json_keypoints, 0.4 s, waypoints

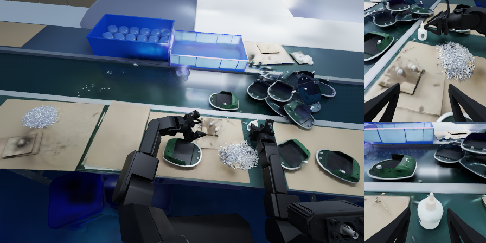R 548 -245 75, 95 -12 -30, -13 -99 -1, 49. L 502 65 130, 17 -89 -42, -98 -18 -1, 69. Camera 91 206 775, 57 -6 -82, -5 -100 5
{"right": {"points": [434.6, -230.2, 110.5, 552.8, -210.8, 75.3, 543.6, -279.3, 74.5]}, "left": {"points": [481.8, 172.2, 179.5, 457.8, 56.8, 129.4, 545.8, 72.9, 130.0]}}

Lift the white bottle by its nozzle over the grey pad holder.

{"right": {"points": [466.0, -236.4, 102.8, 584.6, -217.0, 68.5, 574.9, -286.6, 67.5]}, "left": {"points": [481.8, 172.1, 179.7, 457.4, 56.8, 129.4, 546.1, 73.0, 130.0]}}
